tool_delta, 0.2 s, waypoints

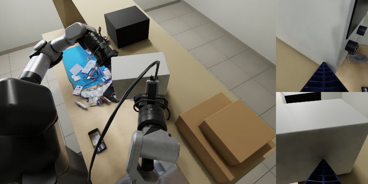R 61 523 367, 5 31 95, 100 -1 -5, 0. L -91 584 506, 65 31 -70, -73 0 -68, 0. Camera 1060, 1 83 55, 100 -1 0

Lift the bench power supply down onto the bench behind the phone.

R501501502500500500500 L500505501499500500500
